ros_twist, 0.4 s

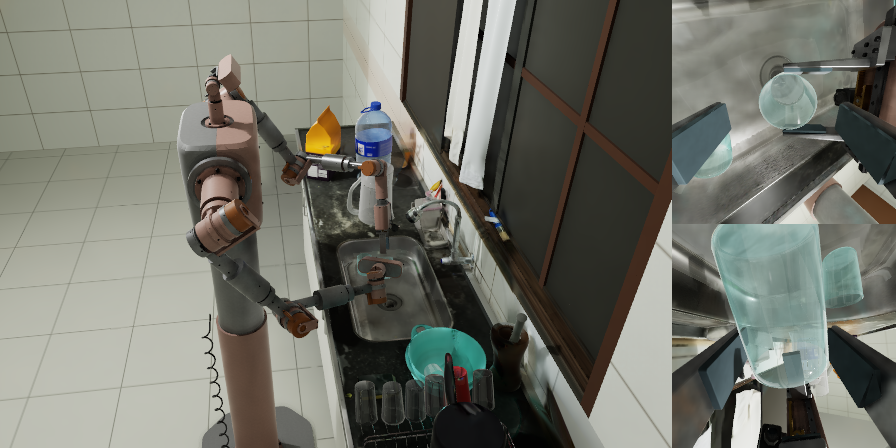R 521 77 139, 31 82 -49, -93 36 2, 56. L 525 111 177, 0 -46 -89, -32 -84 44, 78. Camera 111 -1550 1445, 12 82 -56, 99 -14 0

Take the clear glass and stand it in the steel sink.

right_twist: {linear: {x: -0.001, y: 0.001, z: 0.000}, angular: {x: 0.00, y: 0.00, z: 0.00}}
right_gripper: {position: 0.050}
left_twist: {linear: {x: 0.000, y: -0.024, z: -0.028}, angular: {x: -0.02, y: -0.02, z: 0.02}}
left_gripper: {position: 0.078}
